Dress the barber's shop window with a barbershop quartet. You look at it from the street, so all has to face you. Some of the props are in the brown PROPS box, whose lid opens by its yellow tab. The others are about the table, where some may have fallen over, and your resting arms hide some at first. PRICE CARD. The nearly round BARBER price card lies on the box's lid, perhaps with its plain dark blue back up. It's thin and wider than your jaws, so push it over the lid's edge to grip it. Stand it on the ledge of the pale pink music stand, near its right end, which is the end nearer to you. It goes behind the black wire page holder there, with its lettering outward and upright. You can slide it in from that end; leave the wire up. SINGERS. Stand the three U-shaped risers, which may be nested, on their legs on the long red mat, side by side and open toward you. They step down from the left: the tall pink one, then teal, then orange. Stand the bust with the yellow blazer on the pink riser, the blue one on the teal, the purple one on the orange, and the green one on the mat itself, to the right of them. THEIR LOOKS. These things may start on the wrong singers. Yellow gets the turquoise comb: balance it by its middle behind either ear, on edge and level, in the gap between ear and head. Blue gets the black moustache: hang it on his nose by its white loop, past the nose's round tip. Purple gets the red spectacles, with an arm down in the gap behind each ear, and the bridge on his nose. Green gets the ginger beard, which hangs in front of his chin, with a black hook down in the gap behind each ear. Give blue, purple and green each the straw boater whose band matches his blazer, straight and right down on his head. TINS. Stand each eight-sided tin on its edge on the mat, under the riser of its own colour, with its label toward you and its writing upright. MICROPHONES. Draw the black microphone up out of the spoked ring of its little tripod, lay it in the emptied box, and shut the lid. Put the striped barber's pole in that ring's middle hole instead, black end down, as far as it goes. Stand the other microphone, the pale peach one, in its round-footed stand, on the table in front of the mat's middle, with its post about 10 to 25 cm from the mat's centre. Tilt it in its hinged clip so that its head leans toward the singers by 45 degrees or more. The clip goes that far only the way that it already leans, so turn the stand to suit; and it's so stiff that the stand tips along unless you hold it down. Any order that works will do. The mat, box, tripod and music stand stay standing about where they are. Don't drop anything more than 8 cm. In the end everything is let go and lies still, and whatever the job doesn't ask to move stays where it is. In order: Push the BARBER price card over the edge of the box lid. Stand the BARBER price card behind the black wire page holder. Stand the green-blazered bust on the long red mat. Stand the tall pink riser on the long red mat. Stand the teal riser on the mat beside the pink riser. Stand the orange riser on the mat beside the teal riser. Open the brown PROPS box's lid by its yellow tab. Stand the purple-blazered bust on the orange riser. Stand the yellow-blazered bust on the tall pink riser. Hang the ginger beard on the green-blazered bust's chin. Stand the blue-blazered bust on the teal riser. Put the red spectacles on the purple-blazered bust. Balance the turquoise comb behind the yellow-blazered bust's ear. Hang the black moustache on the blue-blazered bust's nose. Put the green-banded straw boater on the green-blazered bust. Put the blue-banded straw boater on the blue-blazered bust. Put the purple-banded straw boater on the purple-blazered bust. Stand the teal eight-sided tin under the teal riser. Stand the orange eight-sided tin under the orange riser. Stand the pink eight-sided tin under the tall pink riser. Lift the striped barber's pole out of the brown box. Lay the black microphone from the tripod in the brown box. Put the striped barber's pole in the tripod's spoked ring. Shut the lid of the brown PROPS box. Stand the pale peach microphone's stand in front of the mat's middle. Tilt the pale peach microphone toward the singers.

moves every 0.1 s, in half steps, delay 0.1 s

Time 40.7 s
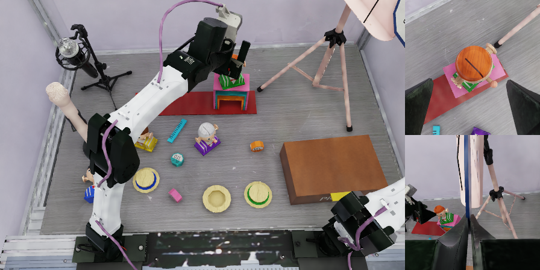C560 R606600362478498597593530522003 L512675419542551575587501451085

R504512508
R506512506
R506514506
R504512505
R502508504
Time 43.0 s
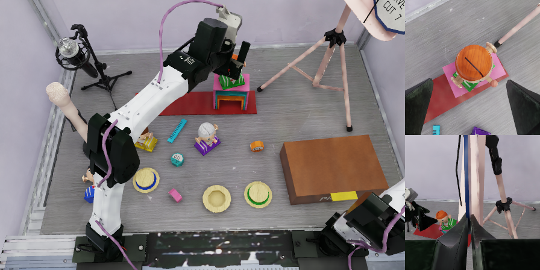C560 R603603378468495595590529532003 L512675419542551575587501451085

R501472527510506492498
R500476522508506496498
R500480514508506496498
R499484509505504496498
R500488507504504498498
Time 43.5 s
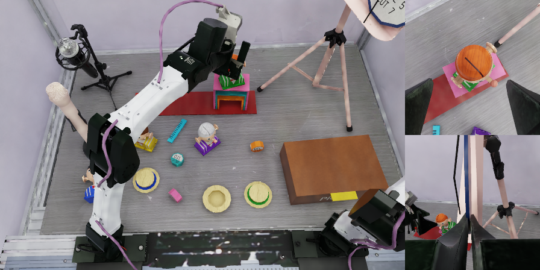C560 R602604382467495594589530533003 L512675419542551575587501451085

R503494502501504498498
R506498494500504500498
R507498493
R507498493
R504498493
R504498493
R504498493
R502498494
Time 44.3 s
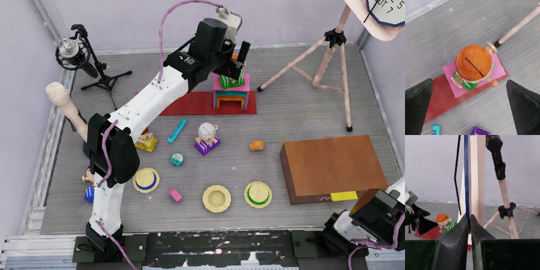C560 R602604383466495594589530533003 L512675419542551575587501451085

R499496494
R497496493
R498496496
R499496497
hold
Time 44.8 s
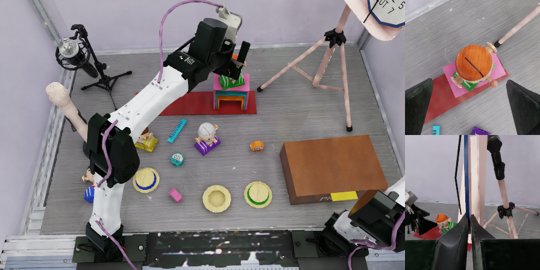C560 R602603382467495594590530533003 L512675419542551575587501451085

hold
R503502502
R503502502
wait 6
R502504501499500502498
R502510501
R504514501496500502498
R506518502495500504498
R504512501
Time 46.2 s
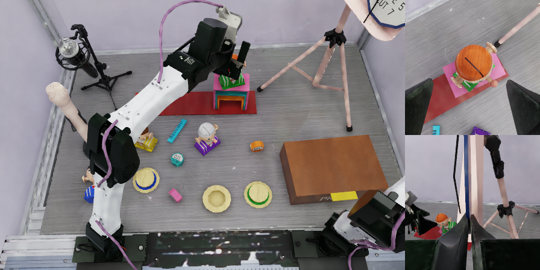C560 R602604382468495595589531532003 L512675419542551575587501451085

R502510501
R500510500
R499510502
R499508502
R497506501
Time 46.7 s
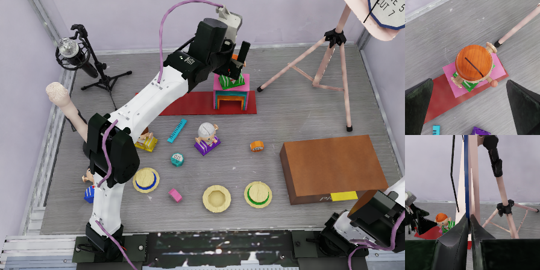C560 R603605382468496595589532531003 L512675419542551575587501451085

hold
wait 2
R498502499500500500514
R498502499500500500514
R498500499500500500512
R497496498
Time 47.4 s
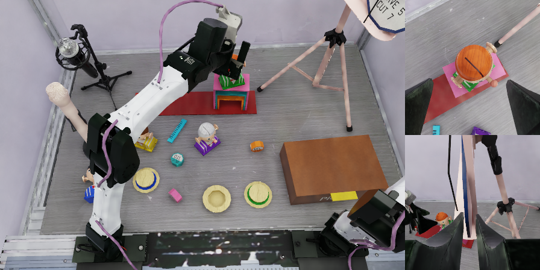C560 R603607382468497595589534531015 L512675419542551575587501451085

R497494498
R498494496
R498494496
R498494496
R497494498
R497494498
R498496499
R500496500
R500496500
R500496500
R500496500
R500496500
R500496500
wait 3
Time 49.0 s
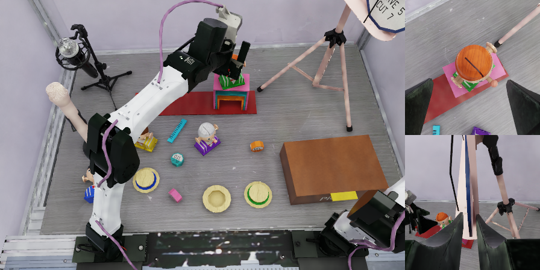C560 R603606382468496595589533531015 L512675419542551575587501451085

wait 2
R503500492500502500500
R504500483501506498500
R502500475501508498500
R500500471501508498500
R500506478
R504516486499506502500
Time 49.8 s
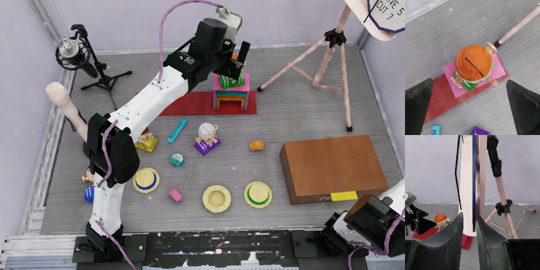C560 R602603378471495596591529529015 L512675419542551575587501451085

R510524492495506504500
R513528494495506504500
R511520491498506503500
R508520488498506503500
R506518487499506502500
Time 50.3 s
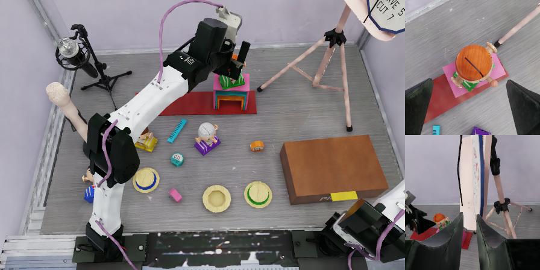C560 R602604375474495596592529526015 L512675419542551575587501451085

R507514493
R508516498
R509516504
R510518507
R510518507
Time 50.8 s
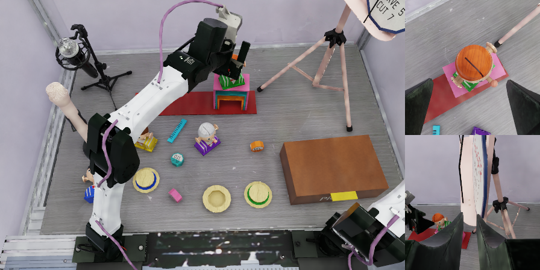C560 R602603373476494597593528525015 L512675419542551575587501451085

R510518507
R510516507
R505508503
hold
hold
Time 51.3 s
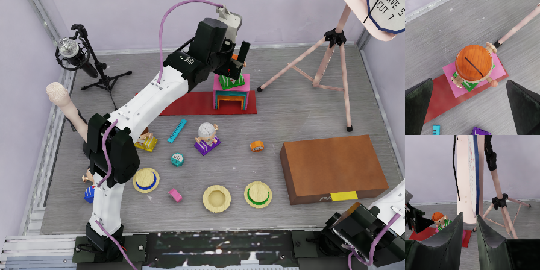C560 R603606374476495597592530524015 L512675419542551575587501451085

hold
hold
hold
hold
hold
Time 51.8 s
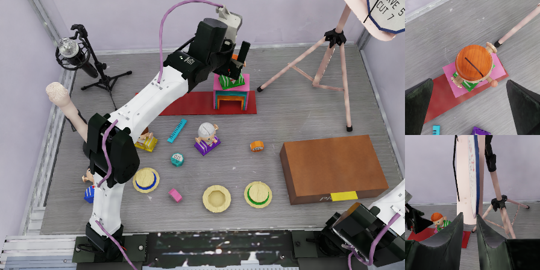C560 R603605374476495597592529524015 L512675419542551575587501451085

L503512509
L508524520
L515534527
L522544532
L524546533
L527550535
L525544534
L525534534
L523520530
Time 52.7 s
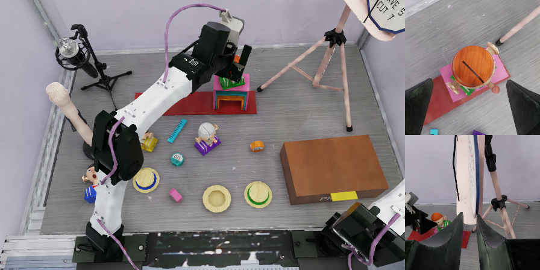C560 R603605374476495597592529524015 L513681421541553574587501451085

L523516530
L523516530505500496500
L524522533
L522526532
L520526528
